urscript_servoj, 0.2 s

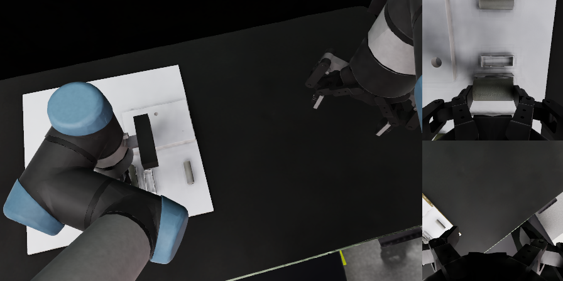R joints -205 -117 116 -90 -89 17, 334 -251 306, 1 1 -100, -67 -74 -2, 85. L joints -216 -83 129 -136 -90 55, 421 108 59, 0 0 -100, -100 3 0, 55. Camera 149 4 760, 40 -11 -91, -26 -96 0
servoj([-3.5732, -2.0343, 2.0192, -1.5649, -1.5528, 0.3043]) # right
rq_move(0) # right
servoj([-3.7719, -1.4501, 2.2558, -2.3814, -1.5772, 0.9647]) # left
rq_move(91) # left

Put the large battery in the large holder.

servoj([-3.7709, -1.4418, 2.2567, -2.3910, -1.5771, 0.9653]) # left
rq_move(211) # left
